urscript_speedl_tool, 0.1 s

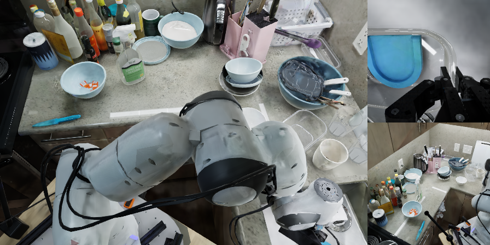R 414 984 169, 13 98 -15, -75 20 63, 13. Camera 880, 0 84 54, 100 0 0

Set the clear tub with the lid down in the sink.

speedl(in_tool([0.000, 0.000, 0.000, 0.04, -0.04, 0.03]), a=5)
rq_move(140)
